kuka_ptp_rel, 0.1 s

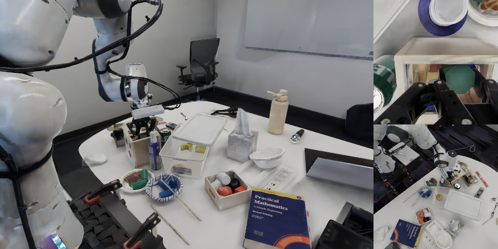R joints 25 43 9 -112 -14 152 -31, 492 344 128, -1 -1 -100, -96 27 1, 39. Camera -17 -461 649, 63 64 -44, 70 -71 -2

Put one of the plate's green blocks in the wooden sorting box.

PTP_REL {A1 0.10, A2 0.47, A3 -0.22, A4 -0.23, A5 -0.13, A6 0.72, A7 0.11}
GRIP(0.2)
